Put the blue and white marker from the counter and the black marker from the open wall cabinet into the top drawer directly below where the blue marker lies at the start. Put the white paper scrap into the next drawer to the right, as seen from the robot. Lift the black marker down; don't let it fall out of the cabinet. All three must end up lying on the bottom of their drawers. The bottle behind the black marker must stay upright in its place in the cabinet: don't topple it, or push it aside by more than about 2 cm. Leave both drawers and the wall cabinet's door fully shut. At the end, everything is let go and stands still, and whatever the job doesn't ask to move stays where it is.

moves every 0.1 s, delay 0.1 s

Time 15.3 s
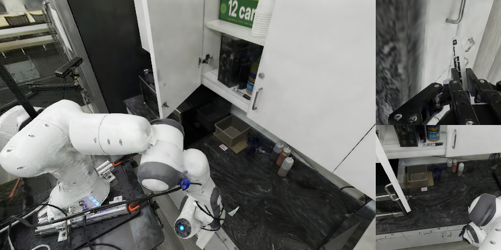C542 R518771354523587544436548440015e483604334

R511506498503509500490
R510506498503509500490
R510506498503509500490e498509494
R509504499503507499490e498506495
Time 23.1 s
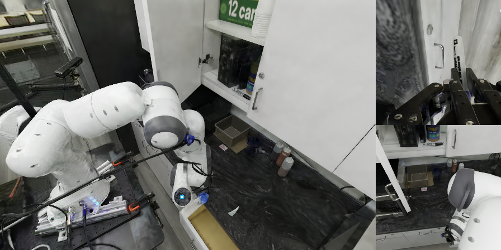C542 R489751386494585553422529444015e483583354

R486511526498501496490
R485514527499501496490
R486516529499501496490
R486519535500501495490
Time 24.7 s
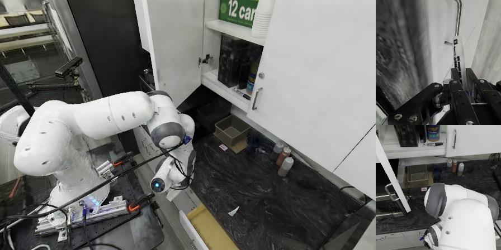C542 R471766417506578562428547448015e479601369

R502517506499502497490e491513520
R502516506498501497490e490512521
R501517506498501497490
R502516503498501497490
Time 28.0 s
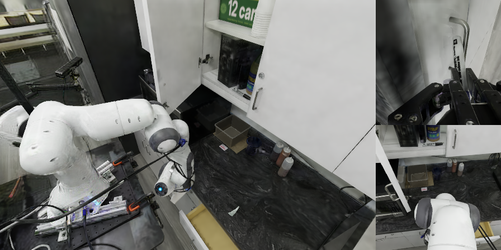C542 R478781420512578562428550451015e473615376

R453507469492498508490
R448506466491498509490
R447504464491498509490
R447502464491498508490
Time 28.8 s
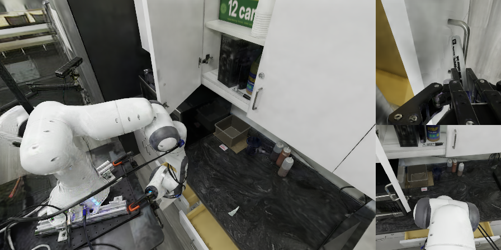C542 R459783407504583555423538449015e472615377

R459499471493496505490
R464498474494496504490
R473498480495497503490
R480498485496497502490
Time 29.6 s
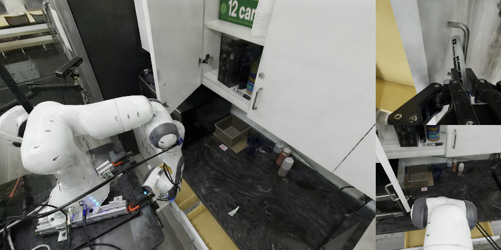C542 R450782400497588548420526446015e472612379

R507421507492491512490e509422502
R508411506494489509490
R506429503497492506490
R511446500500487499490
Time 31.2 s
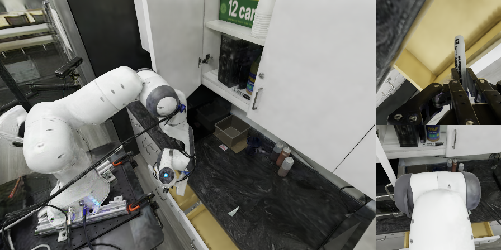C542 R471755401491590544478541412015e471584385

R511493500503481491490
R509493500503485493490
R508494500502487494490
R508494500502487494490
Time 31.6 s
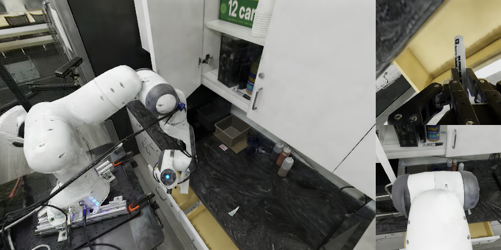C542 R474754400493589545492545411015e471583386

R508495500503486494490
R509495501503485493490
R508495500502486494490
R504496500501489496490
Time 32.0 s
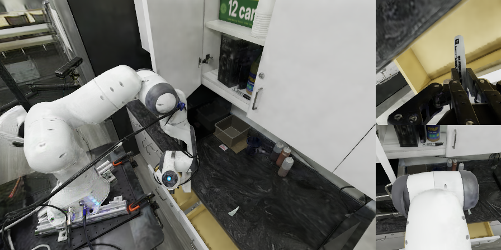C542 R476754400494588547502547412015e471583386

R501496501501492498490
R499496501500494499490
R499497501500495499490
R499497500500495499490
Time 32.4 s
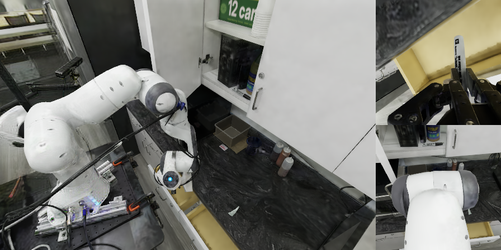C542 R477754400494588547507548412015e471583386

R499497500500496500490
R500497500
R500497501
R500497500
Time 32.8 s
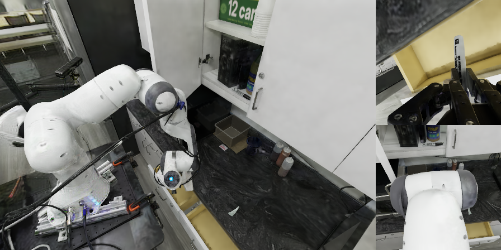C542 R477753400492588547511548413015e470583386

R500498500
hold
R498499499
R498499499
R498499499
hold
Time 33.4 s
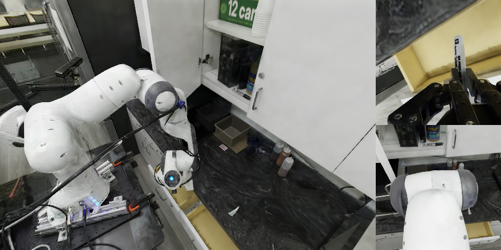C542 R477753400492588547511548413015e470583386

hold
hold
hold
hold
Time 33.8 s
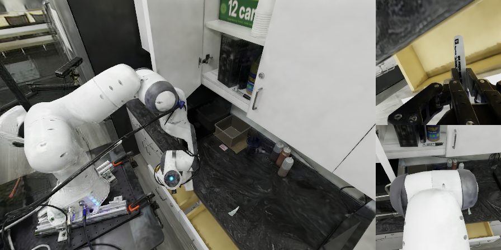C542 R477753400492588547510548413015e470584387

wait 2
R502515501499500498490
R503530503498499496490
R504535503497499495490
R506548504497499493490
R509556503496499491490
R513559503497498490490
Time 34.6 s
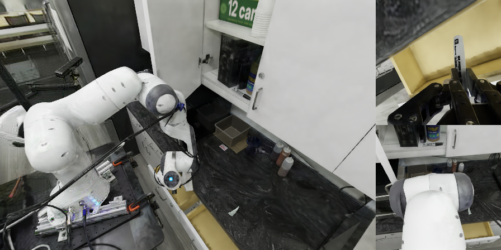C542 R478760402495588547512547413015e469590389

R515558504498498490490
R517555504499498490490
R518551505500499490490
R515540503501499492490
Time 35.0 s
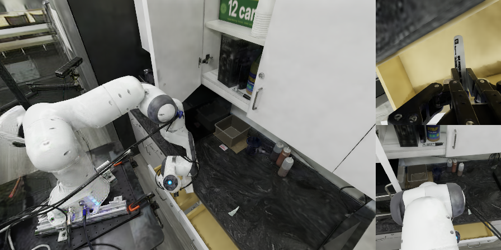C542 R481771404500589546517545413015e467601390

R513537503501500493490e496538494
R512534502501500493490
R512532503501500493490
R510528501501500494490
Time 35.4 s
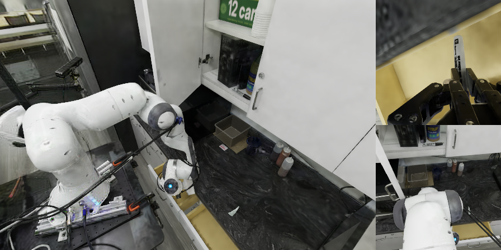C542 R484778406503588548520546414015e466608390

R508526500500501495490
R507524500500501495490
R507523500500501495490
R506523499500501496490
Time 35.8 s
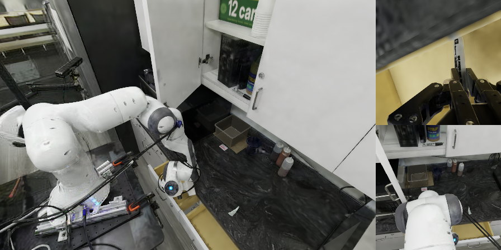C542 R485781407505587548522546414015e466612389

R505523499500501496490
R504523498500501497490
R503521498499501497490e499521491
R502518497499501497519
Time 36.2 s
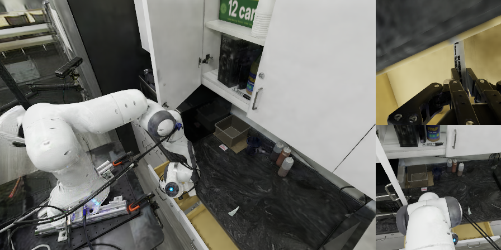C542 R486784407505587549523547415015e465615389

R501515497499501497519
R501513496499502498519
R501512496499502498510
R501512496
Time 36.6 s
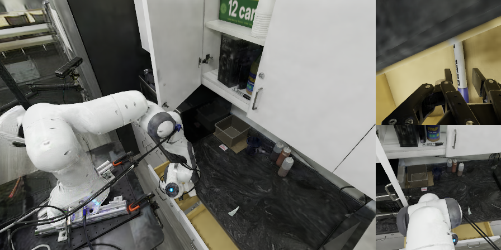C542 R487785407506587549523547415034e465617388

R500511496
R500509497
R500505499
hold
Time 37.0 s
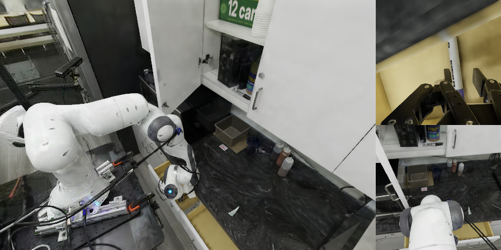C542 R486788406508587549523546414034e465619387

hold
R500498501
R499498500
R499498500
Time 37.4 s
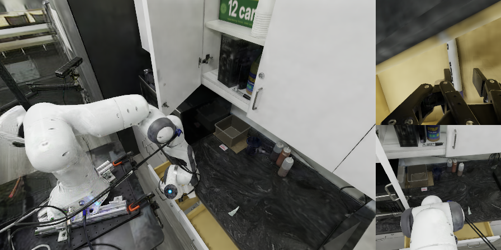C542 R487788407508587548522546414034e465619386

R499498500
R499498500
R499498500
R499498500
R499498500
R499498500
R499498500
R499498500
R499498500
R499498500
R499498500
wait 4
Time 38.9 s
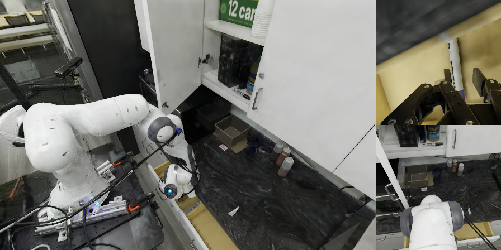C542 R487788407508587548523546414034e465619387

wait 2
R499487493
R498473487
R498454484500495500500
R499439485501491500500
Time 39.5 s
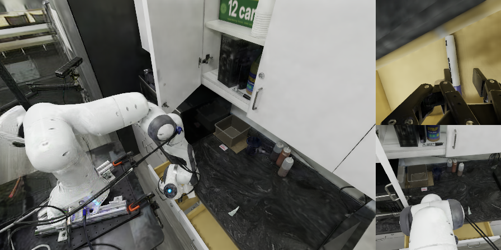C542 R486785404507588547522544413034e466615387

R501425489502484500500
R500416492502478501500
R503411495503475500516
R506410498503474498516e502414492
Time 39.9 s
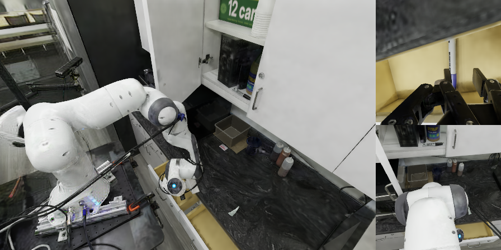C542 R488767399501589545536542416036e469598388

R510412501504474495513e496418491
R514414503504473492500
R517417503504473490500
R520418504504473490500
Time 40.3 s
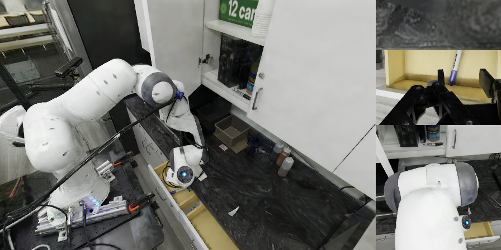C542 R494743399495589545558539428050e468575387

R520420505504473489500
R521420506504473489500
R521421507504473489500
R522421508504474489500
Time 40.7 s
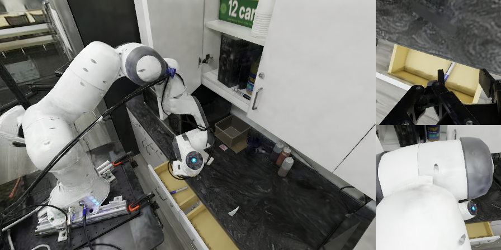C542 R504718400494590544580530449050e461555384

R522421510503474488500
R522421510502475488500
R522422512501475487500
R523423512500476487500
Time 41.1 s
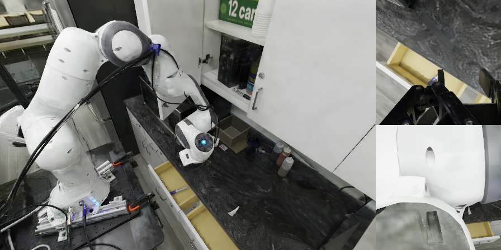C542 R512698402496590544592521467050e454541380

R524424513499476486500
R525425512498477485500e467462473
R526425513497478484500e468466473
R527426512496480484500
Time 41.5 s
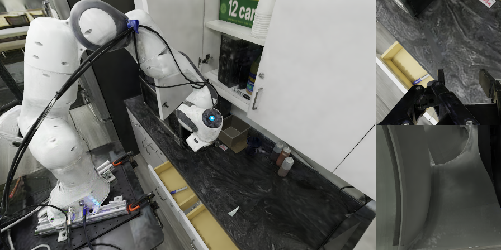C542 R520676407499590543599506489050e444530374

R528426513495481484500
R528426514495482483500
R530427516495482483500
R533427517495482483500
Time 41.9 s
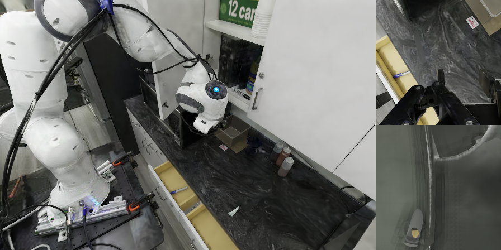C542 R527654412506591541599490509050e435521367

R536427518494482482500
R539428518494483482500
R541431523494483482500
R544434527494483482500
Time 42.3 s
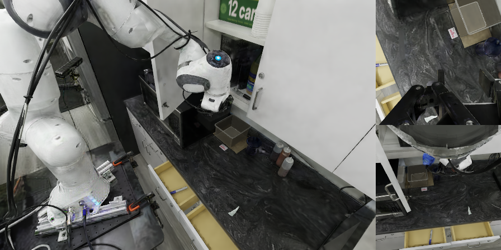C542 R536630420516591540591471530050e428517361

R543449530494484484500
R541463531494485486500
R539475530493486488500
R534487523493489491500
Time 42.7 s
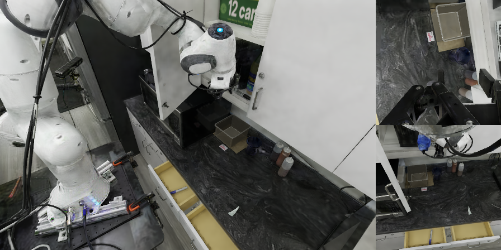C542 R543616429523588541582460541050e427516361

R532494523494491492500
R530498522494492494500
R529499521495493494500
R528499519495493494500
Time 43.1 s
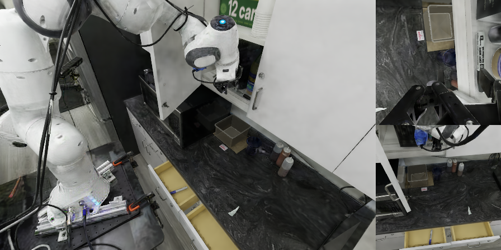C542 R549613435526588540576456547050e429518365

R525500516495494495500
R523500514496495496500
R521500512496495496500
R520499511496495496500
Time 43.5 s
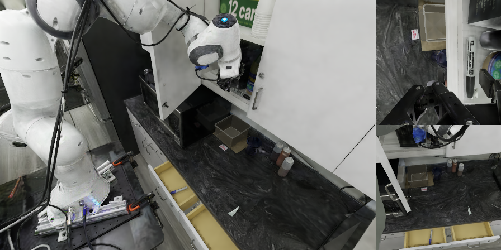C542 R552612440528587540573454550050e432520368

R520499510496495496500
R519499510496495496500
R518500508497496497500
R516501506497497498500
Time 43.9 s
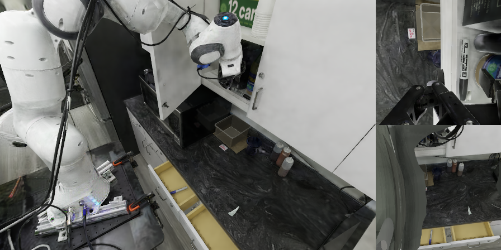C542 R554612442529587540571452552050e432521370

R514502504497497498500
R513502503497497498500
R513501502497497498500
R513501502497497498500
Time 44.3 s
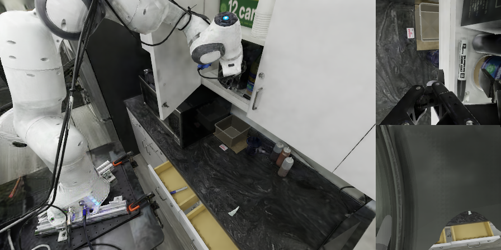C542 R555612443529587540570452553050e433522371

R512501501497498499500
R509502500
R505501499
hold
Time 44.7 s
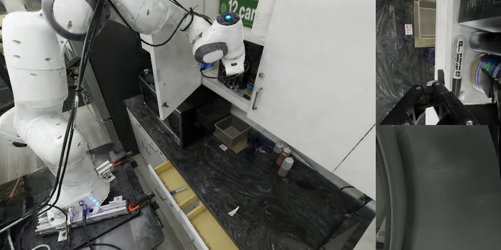C542 R558612444530587538568452555050e435523372

hold
R497498500
R497499500
R497499500
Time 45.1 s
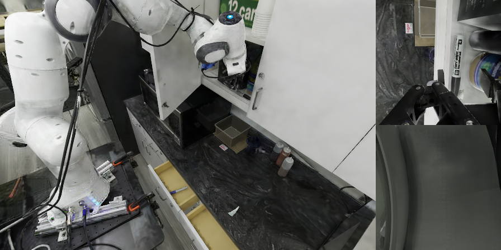C542 R558612444530588538568453556050e435524372

R497499500
R497499499
R498499499
R498499499
R498499499
R498499499
R498499499
R498499499
R498500499
R498500499
R498501499
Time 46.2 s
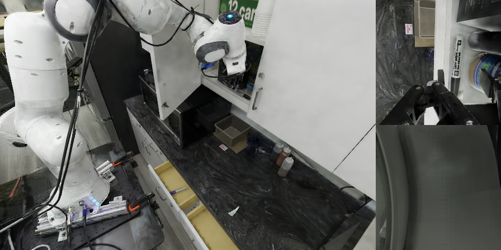C542 R558612444529588538569453555050e435524372

R498501499
hold
hold
hold
hold
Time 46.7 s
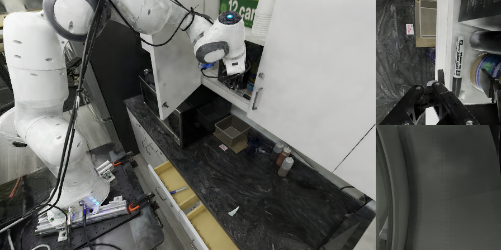C542 R557612443529588538569453555050e435524372

hold
R506513506500500499494
R511527511500500499494
R513528511
R519534513
R524533515501501497500
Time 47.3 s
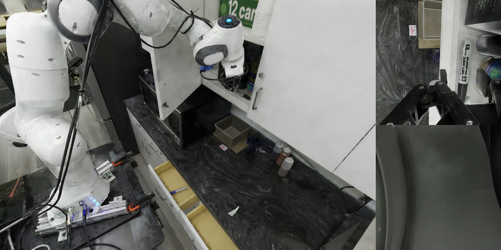C542 R556617445528589537569455556044e436525374

R526530515501501497500
R527526516501501497500
R526522515502500497500
R523516513502500497500
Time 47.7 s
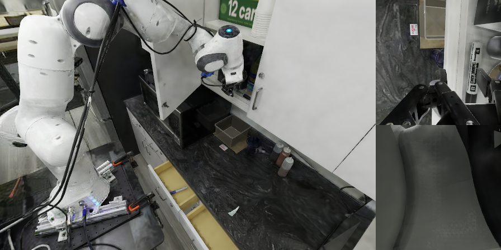C542 R558625447528589536570456556044e439529378

R522513512502500497500
R520511511502500496500
R518510509502500497500
R517511508502500497500
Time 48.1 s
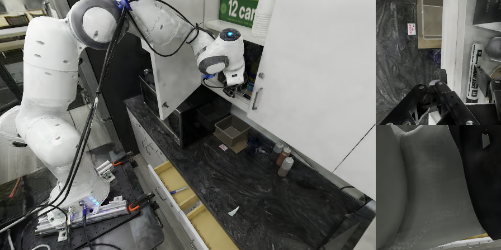C542 R561628449529589536570455556044e441531380

R516512508502500498500
R513511506502500498493
R511509504502499498493
R509509502502499498488
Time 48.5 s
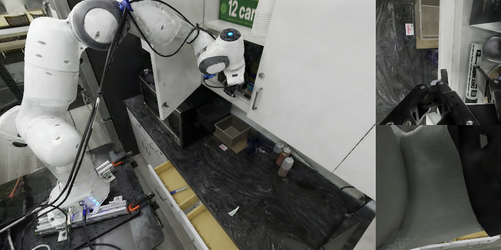C542 R561627450529589536570454555040e442532380

R507509500501499498493
R506510500501499499490
R505511499501500499494
R505511499501500499491
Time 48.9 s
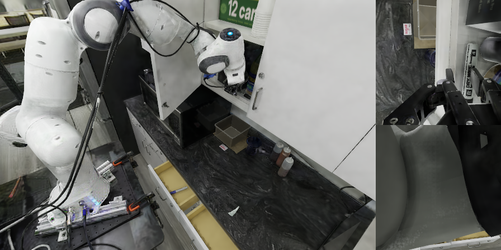C542 R562626450530588537569453555025e442531380

R505512499501500499495
R504512498
R505512499
R505512499
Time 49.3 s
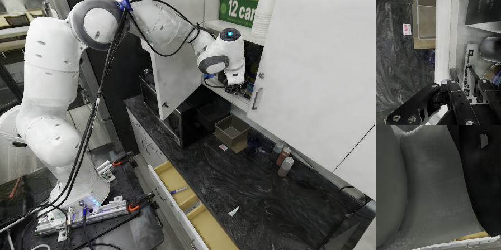C542 R562627450530588537569453555020e442531380

R505511499
R505511499
R505511499
R504511499
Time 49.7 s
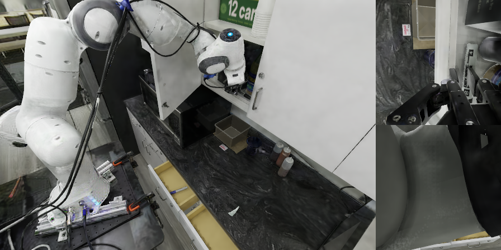C542 R562627450530588538569453555020e442531380

R504511499
R504511499499500500480
R504511499499500500480
R504512498499500500484
